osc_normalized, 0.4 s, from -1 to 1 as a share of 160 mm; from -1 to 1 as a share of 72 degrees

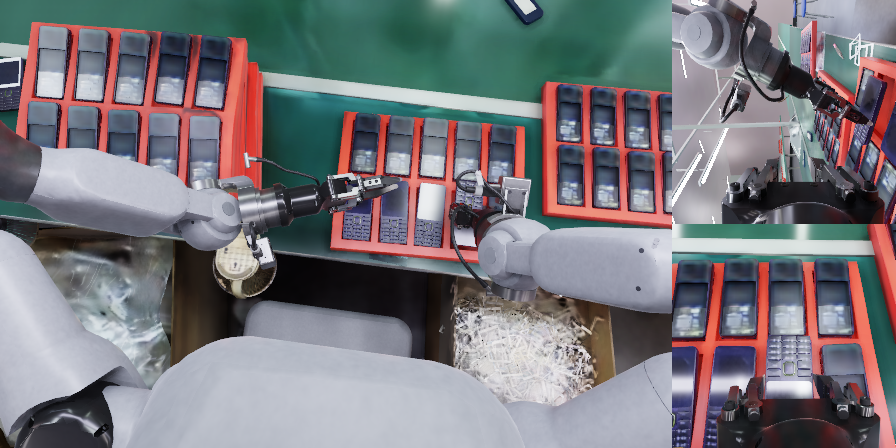R 410 -249 64, 48 2 -88, 4 -100 0, 53. L 384 -86 212, 34 -94 -7, -2 6 -100, 31. Camera 119 -29 942, 25 3 -97, 13 -99 0

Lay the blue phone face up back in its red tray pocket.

[-0.001, -0.003, -0.072, 0.000, 0.000, 0.000, 0.71, 0.000, 0.000, 0.000, 0.000, 0.000, 0.000, 0.28]
